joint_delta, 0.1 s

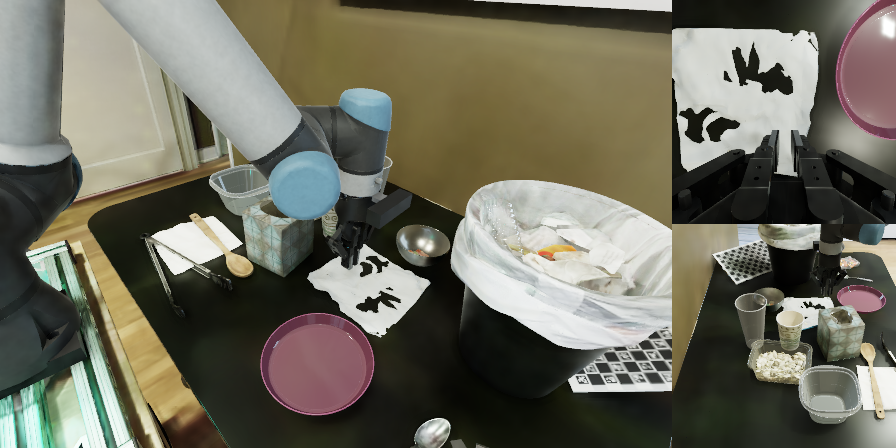R joints -211 -68 121 -143 -89 50, 491 -141 105, 0 1 -100, -99 -16 0, 12. Camera 133 -492 528, 55 61 -57, 76 -64 5

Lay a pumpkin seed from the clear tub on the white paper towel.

R511517489497509468504
